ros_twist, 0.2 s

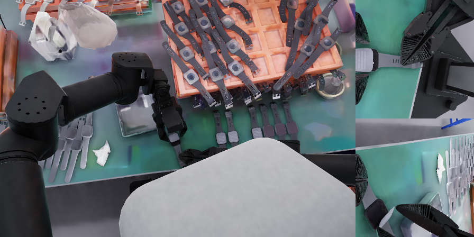R 229 5 18, 26 82 -50, 95 -30 0, 0. L 298 22 42, -49 -11 -87, -22 98 0, 42. Camera 150 30 886, 25 -3 -97, -14 -99 0

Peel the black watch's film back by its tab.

right_twist: {linear: {x: 0.000, y: 0.000, z: 0.000}, angular: {x: 0.00, y: 0.00, z: 0.00}}
right_gripper: {position: 0.000}
left_twist: {linear: {x: -0.048, y: -0.008, z: -0.023}, angular: {x: 0.11, y: -0.43, z: 0.01}}
left_gripper: {position: 0.041}
